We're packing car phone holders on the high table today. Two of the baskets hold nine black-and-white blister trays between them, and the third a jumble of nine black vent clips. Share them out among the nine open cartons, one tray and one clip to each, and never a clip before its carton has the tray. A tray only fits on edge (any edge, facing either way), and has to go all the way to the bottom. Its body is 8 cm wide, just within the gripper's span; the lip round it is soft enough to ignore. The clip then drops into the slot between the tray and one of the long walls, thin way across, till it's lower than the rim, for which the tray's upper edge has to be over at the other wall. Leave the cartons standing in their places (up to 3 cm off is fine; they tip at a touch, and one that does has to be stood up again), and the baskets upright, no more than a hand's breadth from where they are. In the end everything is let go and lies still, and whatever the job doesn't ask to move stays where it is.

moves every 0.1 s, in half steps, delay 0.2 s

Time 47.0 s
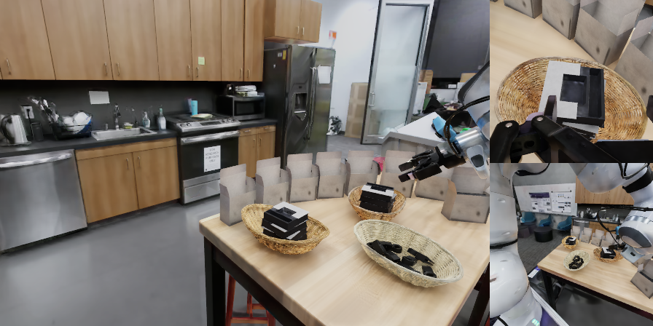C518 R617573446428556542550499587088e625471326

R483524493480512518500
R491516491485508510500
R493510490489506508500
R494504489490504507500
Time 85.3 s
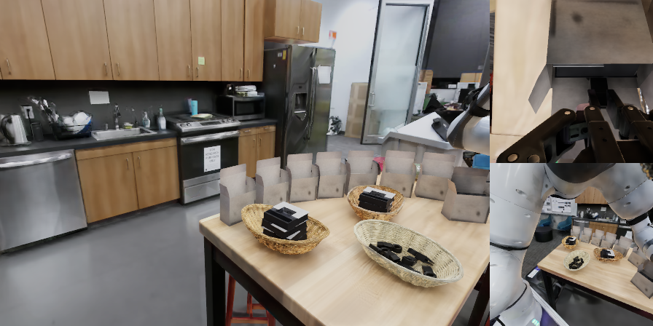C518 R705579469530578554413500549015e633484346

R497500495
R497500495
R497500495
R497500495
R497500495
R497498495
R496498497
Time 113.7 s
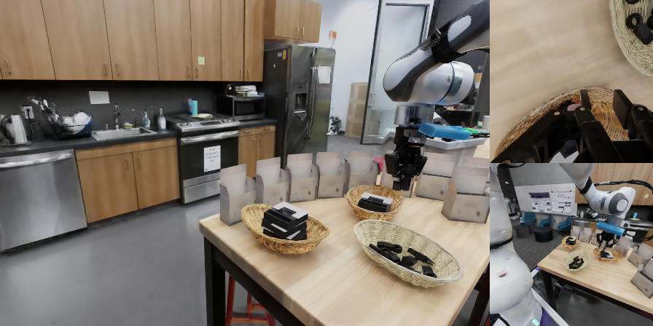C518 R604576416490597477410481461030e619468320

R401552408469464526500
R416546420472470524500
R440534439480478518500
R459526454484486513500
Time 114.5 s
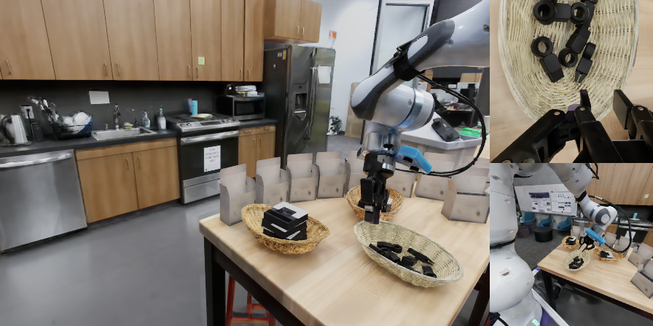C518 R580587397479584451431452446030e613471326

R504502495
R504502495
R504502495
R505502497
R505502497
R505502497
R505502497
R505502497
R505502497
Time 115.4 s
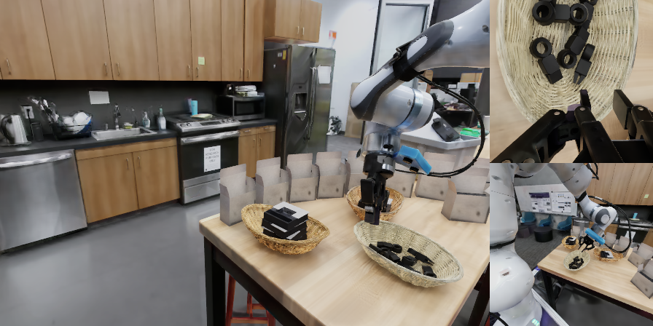C518 R580587396479584450431451447030e613471326

R506502499
R504500500
hold
hold
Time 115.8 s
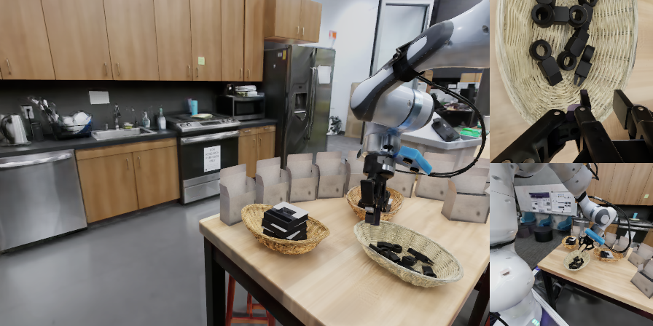C518 R581587396480584450430452447030e613471326

hold
hold
R501500497504496500500
R503500494509492500500
R505500488519482497500
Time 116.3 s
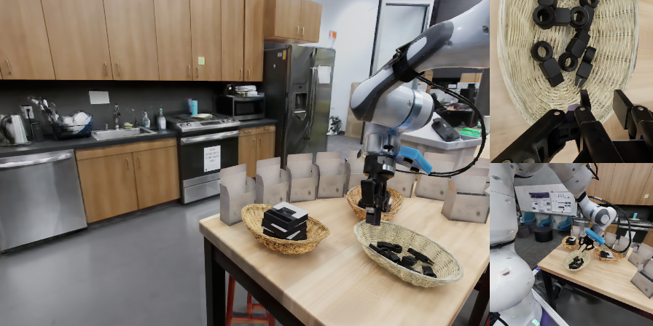C518 R581587396481584450430452447030e613471326

R507500483528474497500
R508498473537462494500
R510496463543452491500
R512492455545442487500
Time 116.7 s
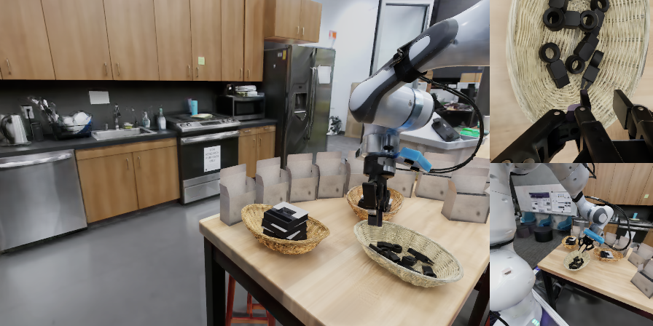C518 R583588395490589457433461436030e614469321

R512488450544438485500
R514484450542434482500
R515484451540434481500
R517482452537434476500
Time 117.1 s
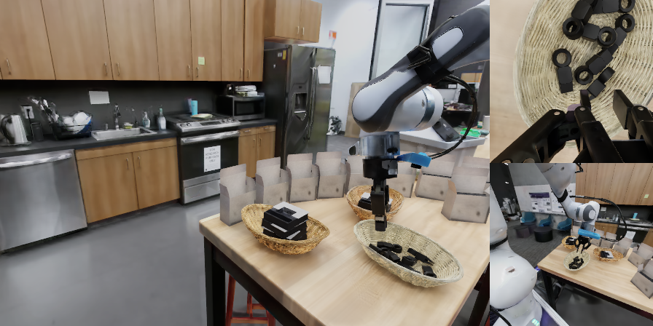C518 R585587390510597476452483414030e618466308

R517484455533436473500
R517488455530438468500
R515494456529440464500
R516504458525442462500
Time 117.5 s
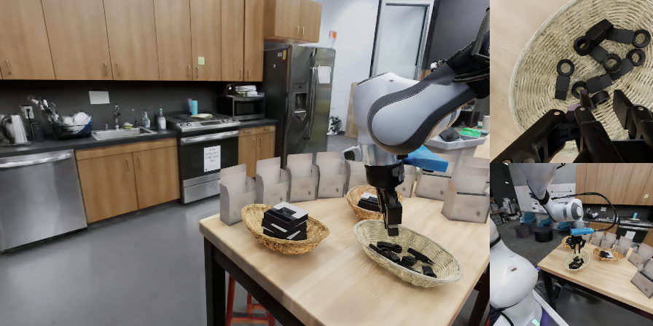C518 R588585384530595498483504401030e622464296

R515514460522444461500
R516528466519452463500
R517538473513458466500
R516542483509470475500
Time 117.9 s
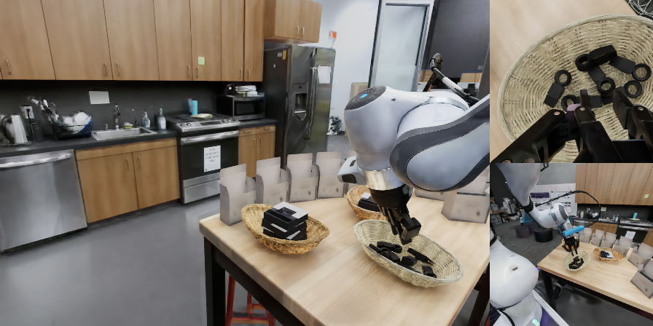C518 R591587377550584522517516403030e624464289

R513544491506478481500
R506540499503486489500
R504536503500492496500
R498526505
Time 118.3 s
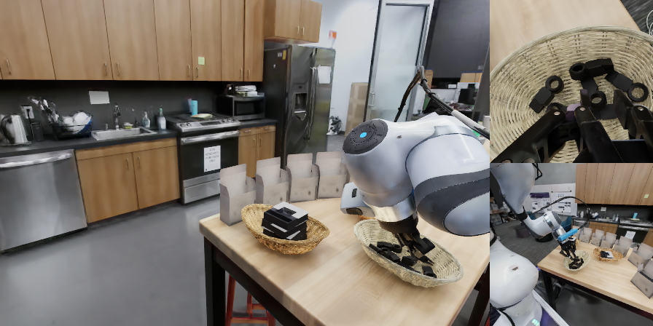C518 R594591375555577531529517406030e622464289

R497518506
R496512505
R496510505
R496508505
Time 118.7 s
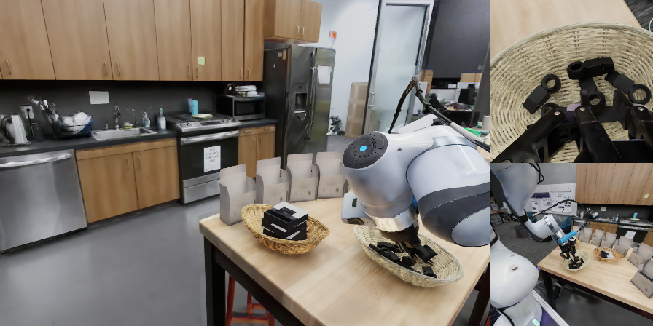C518 R594594375555577532531516406030e621464291

R496508505
R497508504
R496506502
R498504501
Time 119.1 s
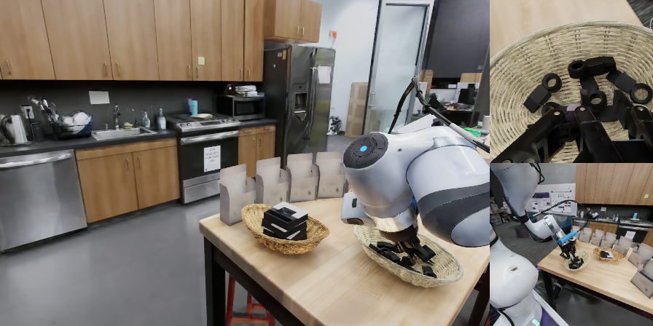C518 R594594376555577532531517406030e620464291

hold
hold
hold
hold
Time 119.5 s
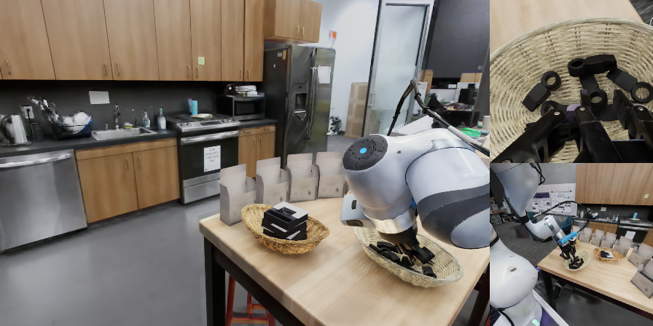C518 R594595376555578532531517406030e620464292

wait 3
R497500504
R497502506
R498502505
R498502505
R499504503
hold
hold
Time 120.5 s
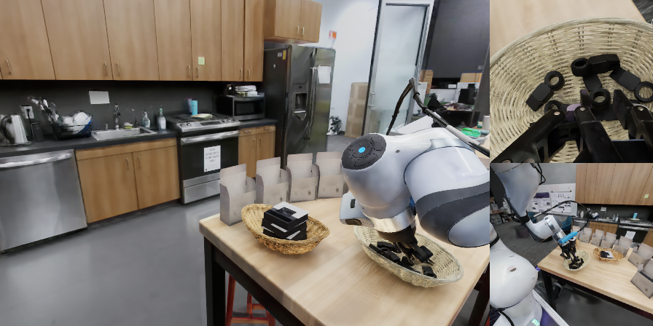C518 R594595377555577532531517406030e619464292

hold
R504508503
R507512505
R510514506
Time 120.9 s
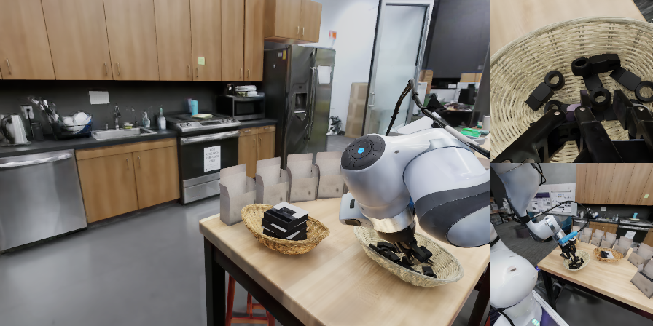C518 R594595377555577532531517406030e619464293

R512516505
R512518505
R514518504
R513514502
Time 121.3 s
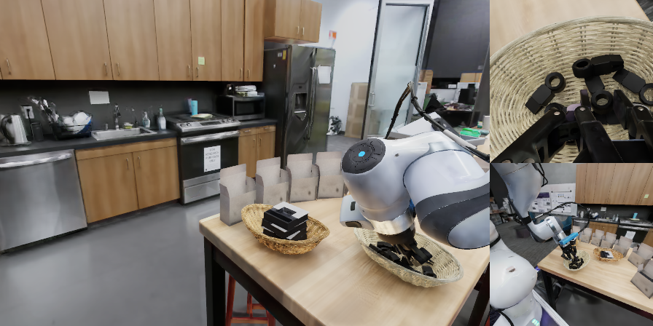C518 R595597378555577532531517407030e618464294

R510510502
R506506499
R505502497
R504502498
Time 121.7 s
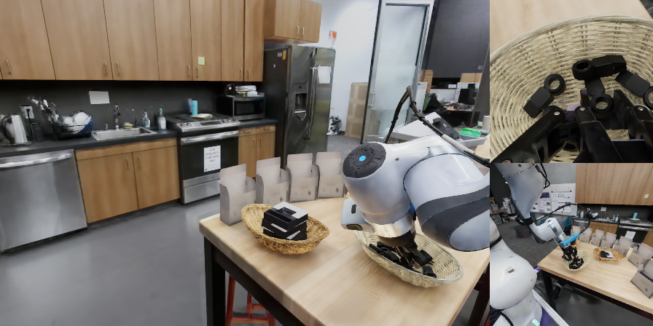C518 R596599378555577532531516406030e617464296

R504502498
R504502498
R503502496
R503500496
R500500496
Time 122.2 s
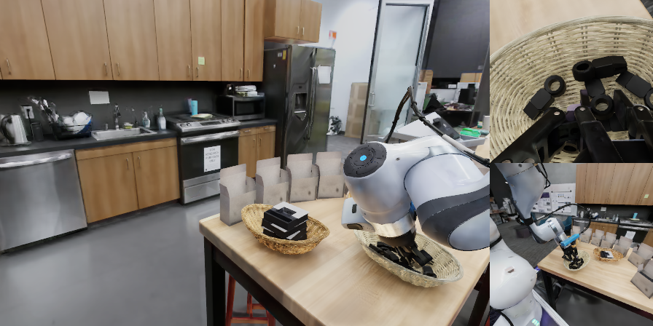C518 R596599379555577532531517406030e617464296

R500500496
hold
hold
hold
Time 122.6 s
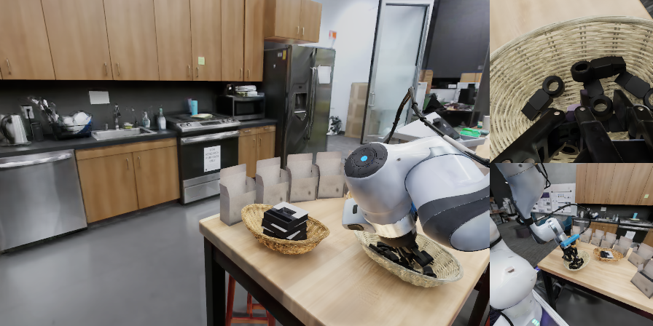C518 R596599378555578532531516406030e617464296

hold
R500498500500500500470
R500498500500500500470
R500498500500500500473
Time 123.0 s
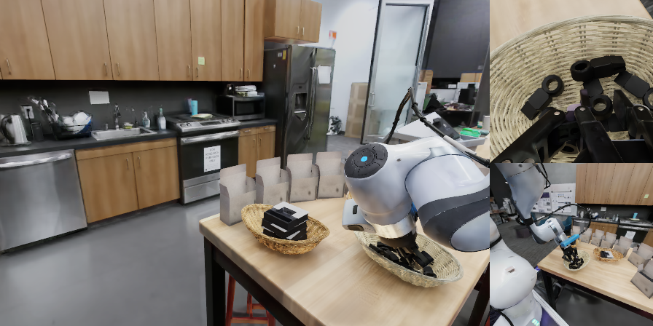C518 R596599378555578532531516406027e617464296

R500498500500500500475
R500498500500500500475
R500498500500500500475
hold
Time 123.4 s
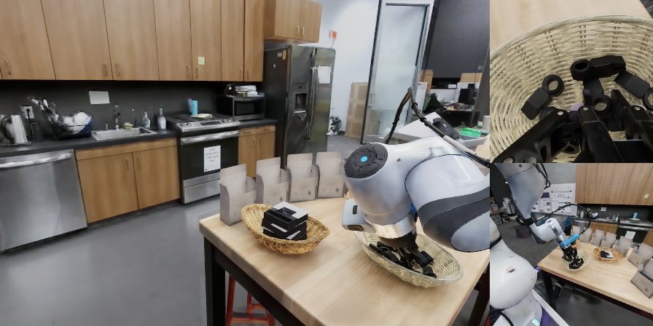C518 R596599378555578532531516406025e618464296

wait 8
R502492499
R502484499
R503466501
R504450500500502500490
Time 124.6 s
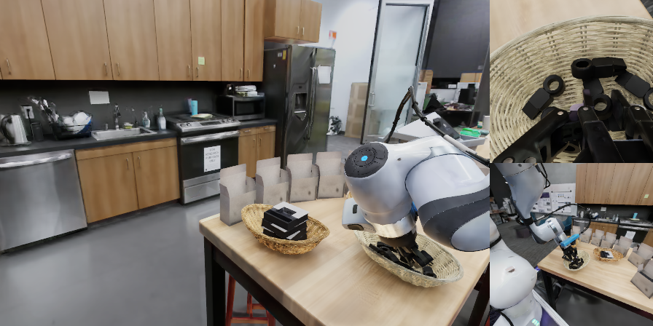C518 R596598379554578532531517406025e618464295

R515428508504508503490
R526412518507514505490
R540400537516524512490
R552394554523534517490
